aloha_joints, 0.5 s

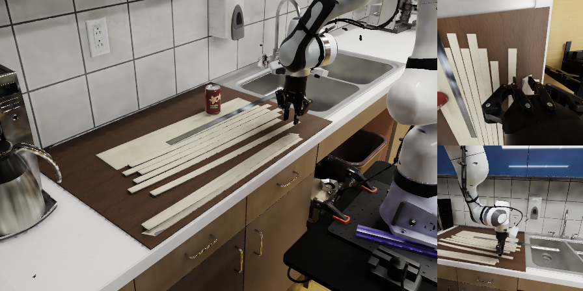R joints -30 16 7 -136 -2 152 -109, 474 -198 241, 3 0 -100, -100 8 -3, 38. Camera -171 959 881, 56 -67 -50, -77 -64 0
[-0.524, 0.271, 0.119, -2.372, -0.035, 2.659, -1.909, 0.43]

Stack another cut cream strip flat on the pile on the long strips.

[-0.545, 0.478, 0.095, -2.028, -0.065, 2.496, -1.936, 0.44]
